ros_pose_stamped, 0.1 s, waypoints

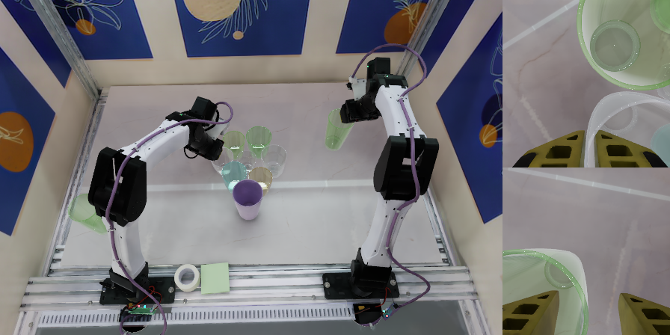R 488 -342 133, 38 8 -92, 17 -99 -2, 41. L 402 105 76, 28 -21 -94, -51 -86 4, 5. Camera -177 -15 948, 51 0 -86, -2 -100 -2
right_pose: {position: {x: 0.4879, y: -0.3419, z: 0.1326}, orientation: {x: -0.977, y: -0.081, z: -0.196, w: 0.024}}
right_gripper: {position: 0.0411}
left_pose: {position: {x: 0.4023, y: 0.1050, z: 0.0761}, orientation: {x: 0.950, y: -0.257, z: 0.164, w: 0.066}}
left_gripper: {position: 0.0046}

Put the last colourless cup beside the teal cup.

right_pose: {position: {x: 0.4868, y: -0.3417, z: 0.1332}, orientation: {x: -0.977, y: -0.083, z: -0.194, w: 0.023}}
right_gripper: {position: 0.0000}
left_pose: {position: {x: 0.4022, y: 0.1052, z: 0.0757}, orientation: {x: 0.950, y: -0.257, z: 0.163, w: 0.063}}
left_gripper: {position: 0.0246}
